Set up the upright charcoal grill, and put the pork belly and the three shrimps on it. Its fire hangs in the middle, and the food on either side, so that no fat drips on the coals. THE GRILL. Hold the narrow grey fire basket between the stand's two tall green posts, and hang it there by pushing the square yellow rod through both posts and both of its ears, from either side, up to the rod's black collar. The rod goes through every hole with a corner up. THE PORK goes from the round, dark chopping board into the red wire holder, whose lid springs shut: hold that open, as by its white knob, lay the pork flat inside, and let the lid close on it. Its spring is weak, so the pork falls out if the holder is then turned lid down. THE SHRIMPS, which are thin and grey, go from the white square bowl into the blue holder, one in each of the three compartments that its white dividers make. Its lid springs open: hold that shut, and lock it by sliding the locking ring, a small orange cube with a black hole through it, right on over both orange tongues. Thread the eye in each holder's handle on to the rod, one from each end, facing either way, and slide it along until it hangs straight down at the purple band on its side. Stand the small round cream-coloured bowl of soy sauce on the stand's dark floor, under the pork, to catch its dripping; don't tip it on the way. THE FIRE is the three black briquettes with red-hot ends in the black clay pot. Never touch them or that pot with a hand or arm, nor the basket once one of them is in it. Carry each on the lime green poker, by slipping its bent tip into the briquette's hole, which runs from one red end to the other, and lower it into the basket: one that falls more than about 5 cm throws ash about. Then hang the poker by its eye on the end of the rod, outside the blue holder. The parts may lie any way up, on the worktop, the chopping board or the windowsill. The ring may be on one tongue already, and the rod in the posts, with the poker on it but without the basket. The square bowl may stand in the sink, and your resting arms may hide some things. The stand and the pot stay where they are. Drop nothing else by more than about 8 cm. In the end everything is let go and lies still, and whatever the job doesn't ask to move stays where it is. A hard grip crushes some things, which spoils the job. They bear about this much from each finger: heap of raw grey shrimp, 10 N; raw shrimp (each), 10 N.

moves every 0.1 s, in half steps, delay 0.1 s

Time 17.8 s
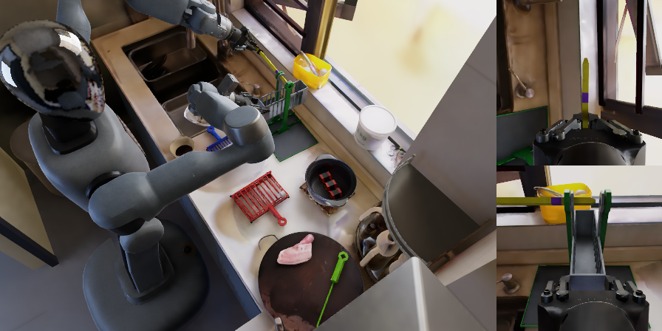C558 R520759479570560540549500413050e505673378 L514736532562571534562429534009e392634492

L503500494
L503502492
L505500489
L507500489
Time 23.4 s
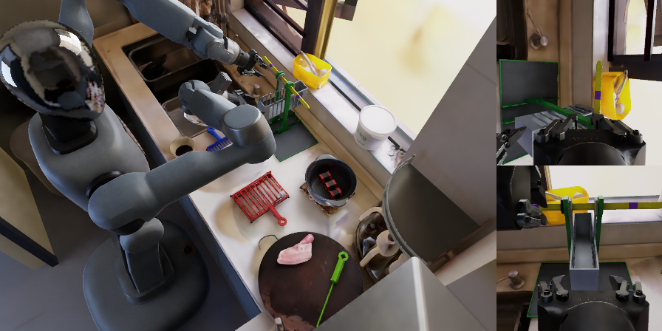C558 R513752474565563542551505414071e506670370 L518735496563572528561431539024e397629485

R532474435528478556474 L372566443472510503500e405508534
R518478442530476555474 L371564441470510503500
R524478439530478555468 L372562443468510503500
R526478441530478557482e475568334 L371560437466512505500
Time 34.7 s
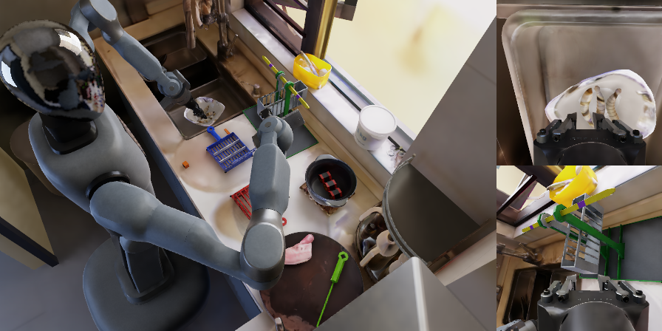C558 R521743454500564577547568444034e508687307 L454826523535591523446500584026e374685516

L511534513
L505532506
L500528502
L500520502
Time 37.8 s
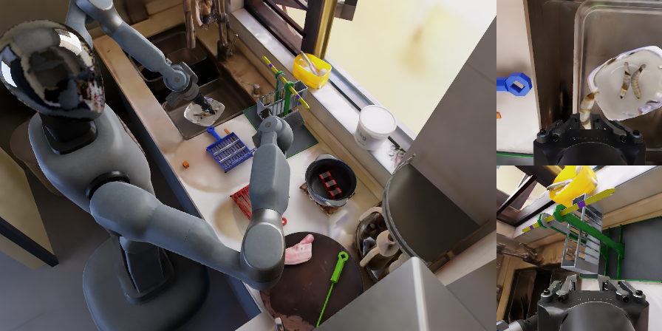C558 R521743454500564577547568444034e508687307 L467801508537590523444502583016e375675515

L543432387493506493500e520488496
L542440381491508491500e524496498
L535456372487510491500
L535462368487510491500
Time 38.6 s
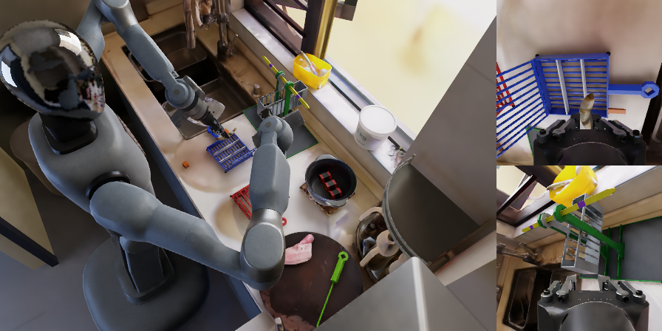C558 R521743454500564577547568444034e508687307 L484785460548588508451519585016e395673511

L529540429
L520526456496498500500
L511512485
L504504498
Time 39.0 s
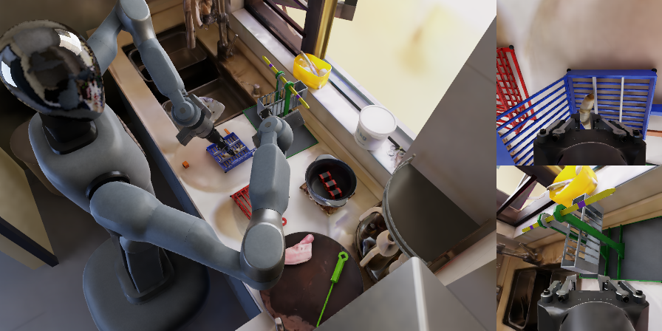C558 R521743454500564577547568444034e508687307 L489792447548587505452522585016e409679507

L502498502
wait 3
L502510500500500498500
L504518498
L503530494500502498500
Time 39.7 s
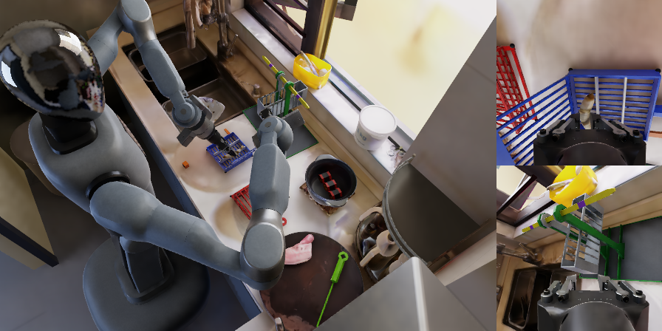C558 R521743454500564577547568444034e508687307 L490793446549587505451523584016e410680507

L505532493
L502528496
L502520496
L502510496
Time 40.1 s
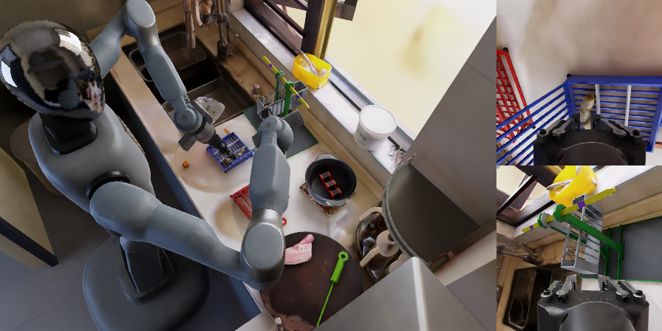C558 R521743454500564577547568444034e508687307 L491798446550587505452523585016e412683506

L498504498
L500502500500502500508
L500502500500502500508
L500500500500500500506
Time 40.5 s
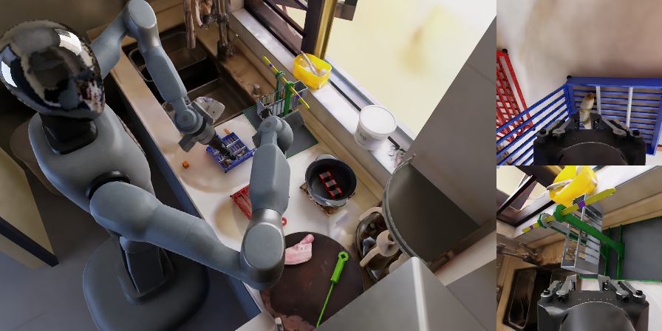C558 R521743454500564577547568444034e508687307 L491799445550587504452523585019e412684506

hold
hold
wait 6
L496482502
L495462507
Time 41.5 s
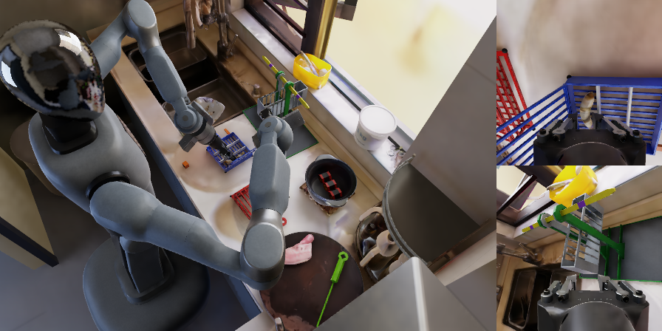C558 R521743454500564577547568444034e508687307 L490798445550587504452523585023e412683506

L493446549505488506500
L489440588509476513500
L488452618510472515500
L485468630509472513500
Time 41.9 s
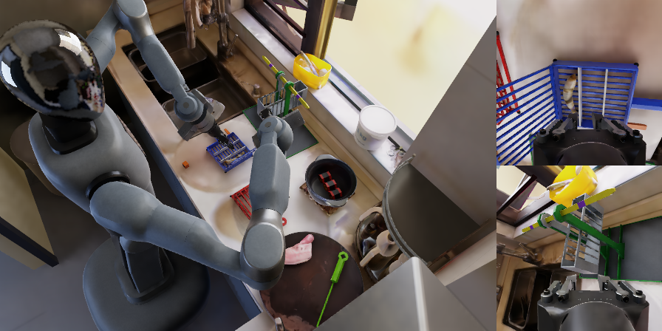C558 R521743454500564577547568444034e508687307 L487789457542590513442516580023e405676508

L472496640505476508500
L462516637502482504500
L452532638500484504500
L455532631500486504500
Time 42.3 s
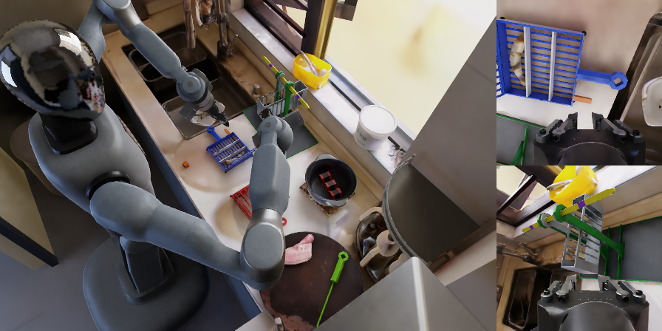C558 R521743454500564577547568444034e508687307 L480789484534592521430510571023e391674512

L451540630502484504500
L448548624504484502500
L439564613504486504500
L432574607507486505500
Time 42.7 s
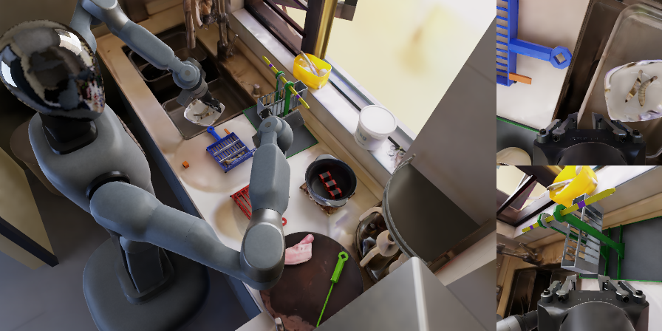C558 R521743454500564577547568444034e508687307 L470798509530592526423508564023e378677515

L431582597507484505500
L431586593506484503500
L440574578506488503500
L447560568506490503500
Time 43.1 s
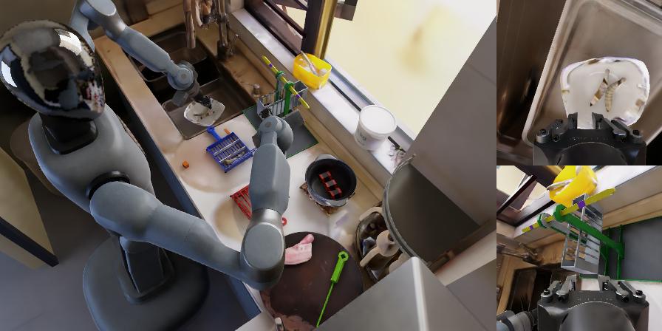C558 R521743454500564577547568444034e508687307 L457814527525591532417503556023e374683516

L468538545504494502500
L477526530502496502500
L491512515
L497504506
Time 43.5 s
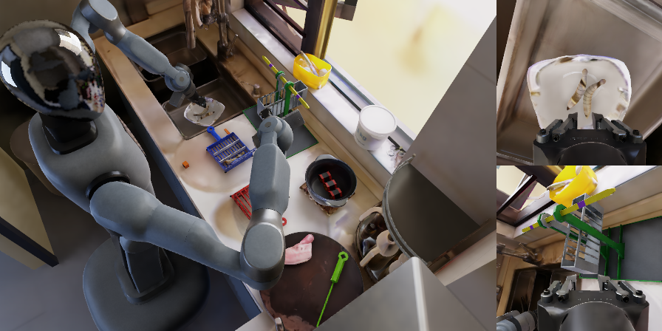C558 R521743454500564577547568444034e508687307 L451821535522591535415500553023e373686516

hold
hold
L503514510
L506526518502498500500
L508538523
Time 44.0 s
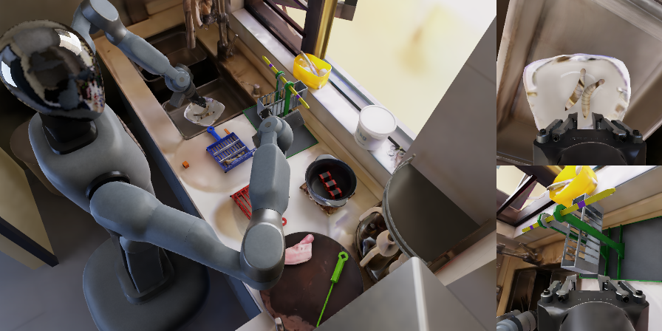C558 R521743454500564577547568444034e508687307 L451823536522591536415500553023e374687516

L513542525
L506540519
L501536512
L500526504
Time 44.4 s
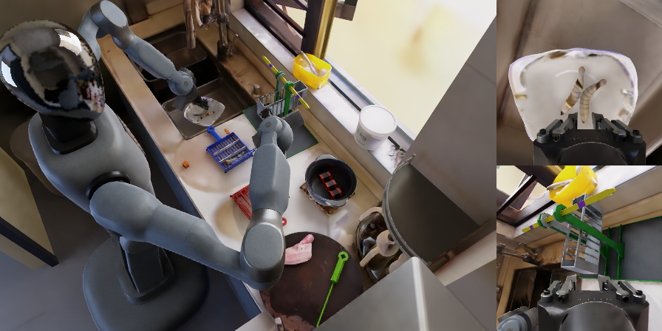C558 R521743454500564577547568444034e508687307 L453831540522591536415500552023e380691516

L502518502
L504508500
L504502500
L502500500500498500495
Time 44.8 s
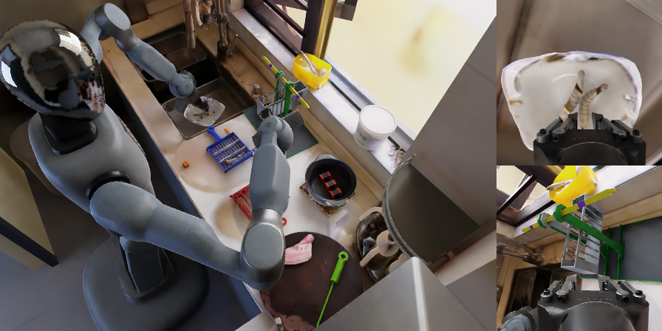C558 R521743454500564577547568444034e508687307 L453834540522590537415500552023e381693515

L502500500500498500495
L502500500500500500494
L500500500500500500494
L500500500500500500494
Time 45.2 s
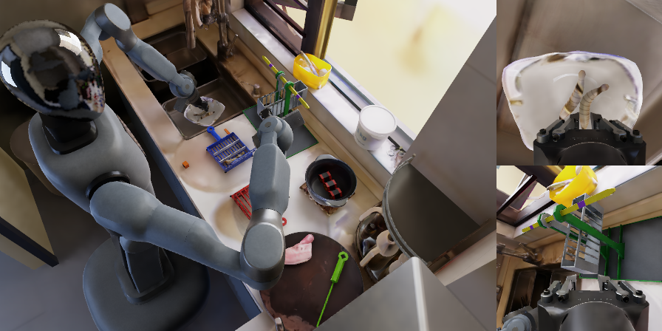C558 R521743454500564577547568444034e508687307 L453834540522590537414500552017e382693515

L500500500500500500495
hold
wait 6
L500486500
L500470500
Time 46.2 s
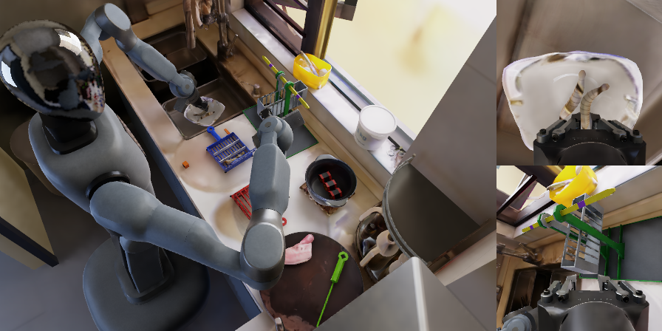C558 R521743454500564577547568444034e508687307 L453833540522591537414500552014e381693516

L509440487
L513422473
L530410437
L541408409
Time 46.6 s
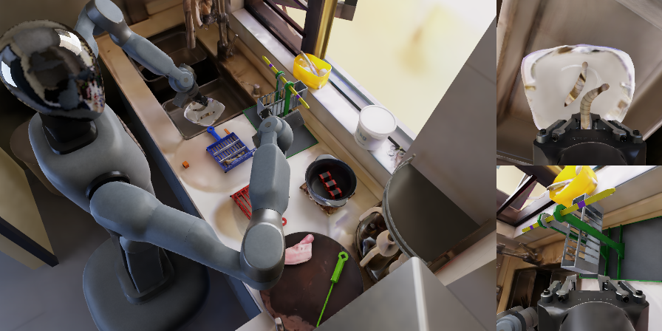C558 R521743454500564577547568444034e508687307 L454821537521590537414499551014e377687516

L551406390
L551408390
L551416388500504500500
L555420388
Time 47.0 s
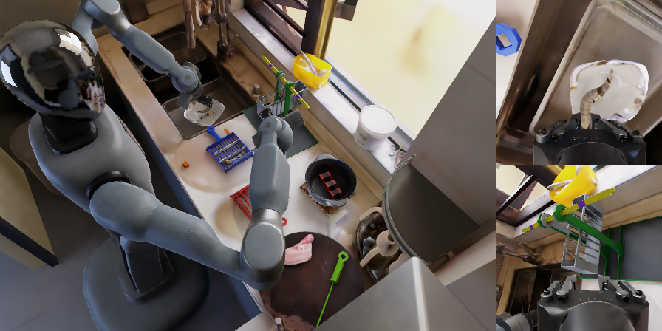C558 R521743454500564577547568444034e508687307 L462803518521590537414499551014e380680515

L557426386500506498500
L557432386500506498500
L554444382
L556450382498506498500
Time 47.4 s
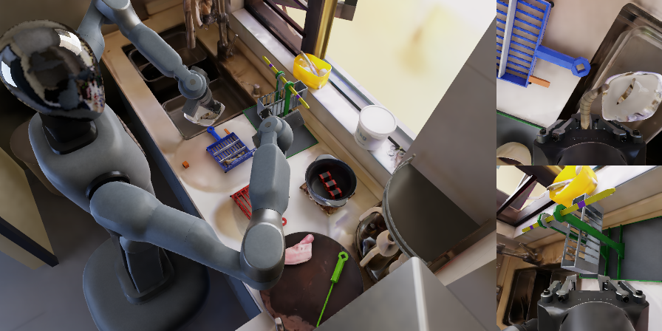C558 R521743454500564577547568444034e508687307 L473789495522590537415499553014e394674511

L552478380498506498500
L548502381
L539530388
L536540400500502500500
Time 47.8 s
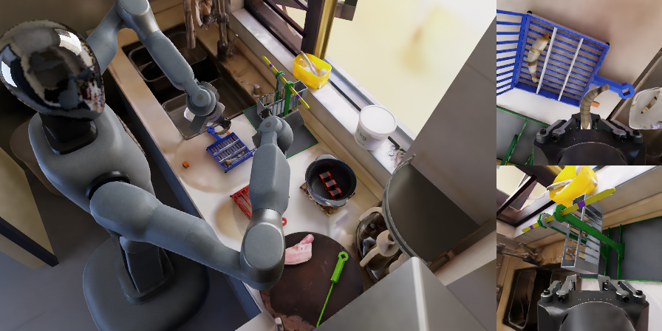C558 R521743454500564577547568444034e508687307 L484786471524590536416500555014e413674504

L523534431
L514520456
L506508483
L501504494
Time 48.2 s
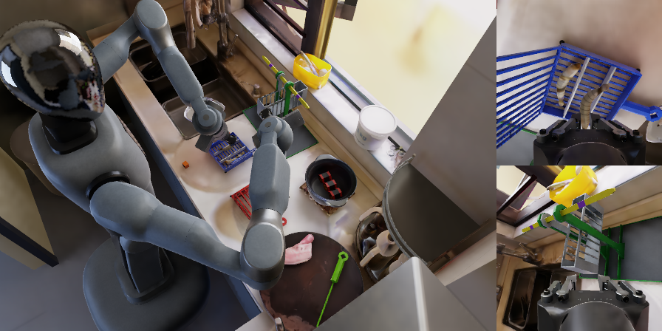C558 R521743454500564577547568444034e508687307 L488791459524590535417500556014e425679497

hold
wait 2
L498510498498500502500
L498520498496498502500
L500528498
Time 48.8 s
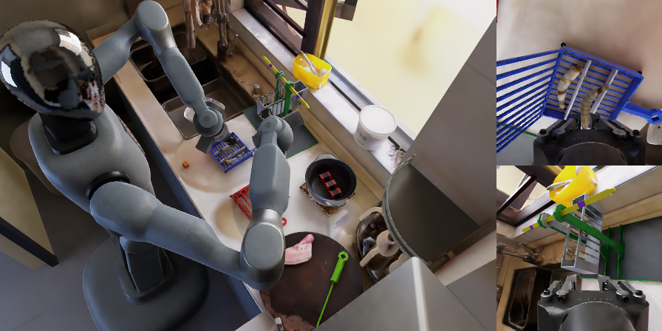C558 R521743454500564577547568444034e508687307 L488793458523591535417500555014e426680497

L500532500
L500528500
L500520500
L502508500
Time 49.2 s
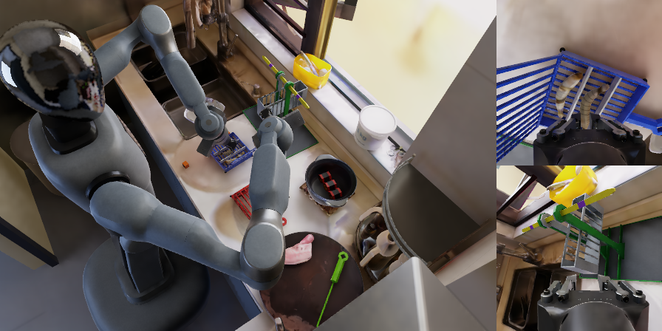C558 R521743454500564577547568444034e508687307 L488798458522591534416500555014e427683496

hold
L502500500498500500510
L502500502498500500510
L500500502500500500508
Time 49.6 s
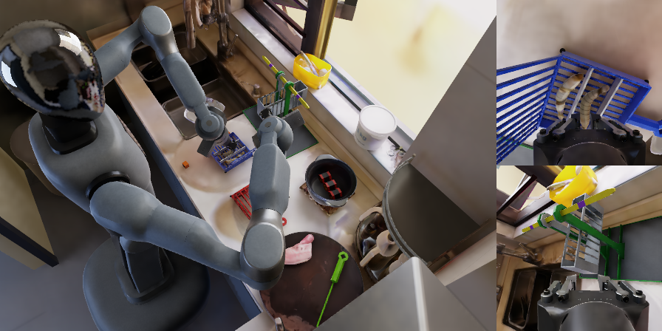C558 R521743454500564577547568444034e508687307 L488799458522591534416500555018e427684496

hold
hold
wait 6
L500480500
L500460500
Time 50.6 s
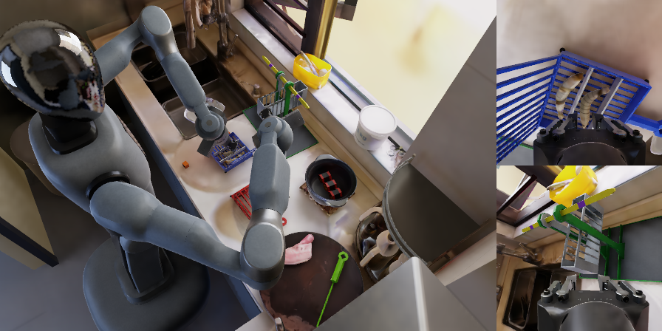C558 R521743454500564577547568444034e508687307 L488798458522591534416500555023e426683497

L486448536498508500500
L465450572496514502500
L448466606496518502500
L443480610494522505500
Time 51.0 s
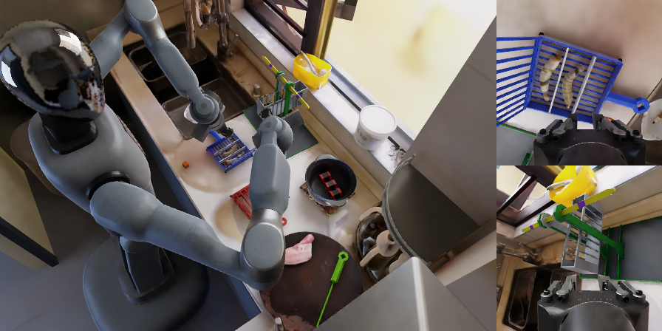C558 R521743454500564577547568444034e508687307 L483790468523592531421500561023e413677504

L437510617495522507500
L443528614494522505500
L439552613495520507505
L443560616497518506505
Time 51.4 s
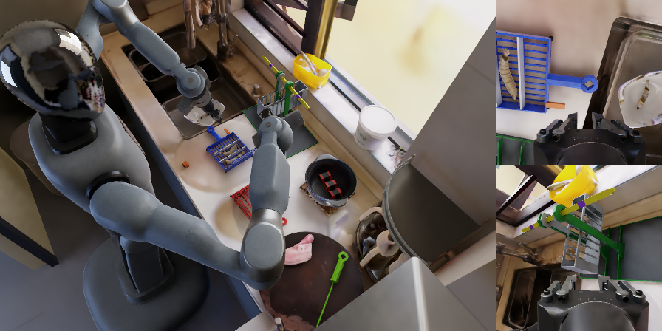C558 R521743454500564577547568444034e508687307 L472793491524594523433500574024e388674513

L443570614497518506500
L443576612496516504500
L441580609496514504500
L442580604496512504500
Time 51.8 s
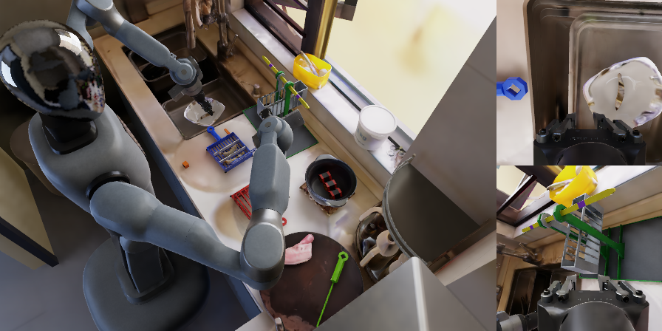C558 R521743454500564577547568444034e508687307 L461806512525596516445500583027e373678515

L453568591498510504500
L460556578500508504500
L475536553
L480524536500502502500
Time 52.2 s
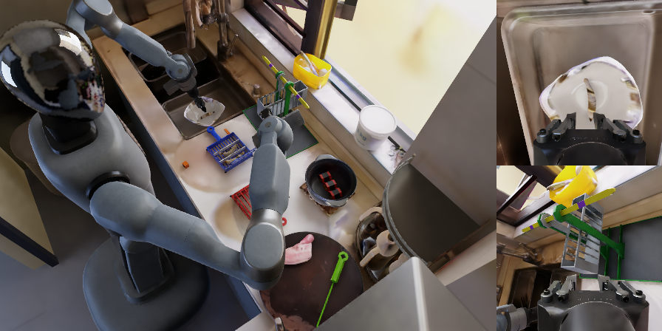C558 R521743454500564577547568444034e508687307 L452819528523596513452500588027e370682516

L493510515
L497504506
hold
hold
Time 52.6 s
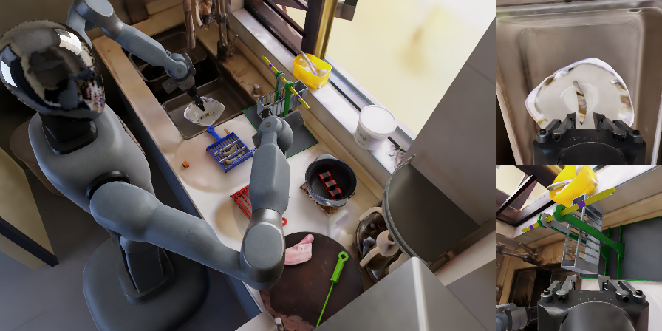C558 R521743454500564577547568444034e508687307 L451821531523597513452500588027e371683516

L506516501
L510530503
L515540505
L517546506
L511542505
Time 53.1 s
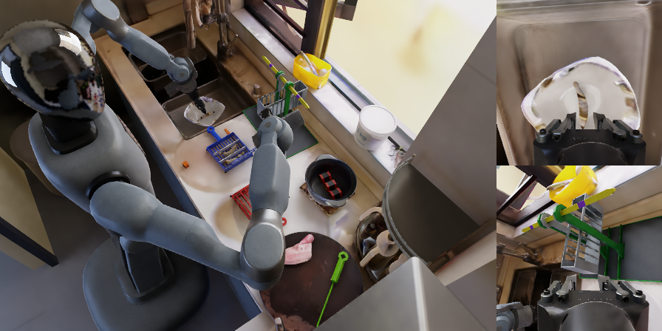C558 R521743454500564577547568444034e508687307 L452827531523597512453500588027e375686516

L505536506
L502526504
L504518502
L506506501
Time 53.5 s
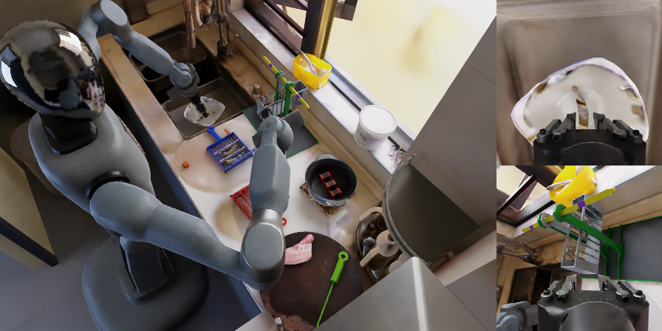C558 R521743454500564577547568444034e508687307 L452834532522597512453500588027e380690516

L506500499
L506498499500500500495
L506498499500500500495
L504498500500500500494
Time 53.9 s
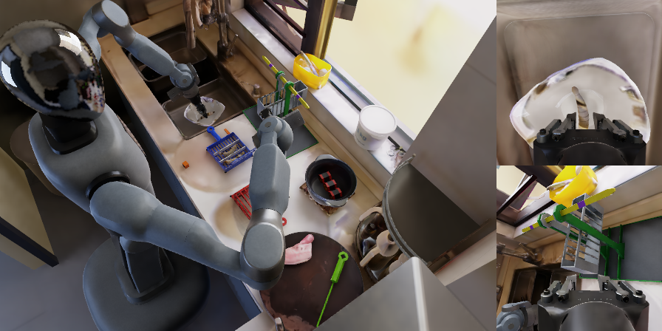C558 R521743454500564577547568444034e508687307 L453835532522597512453500588025e381690516

L504498502500500500494
L502498502500500500494
L502500502500500500494
L502500500500500500494
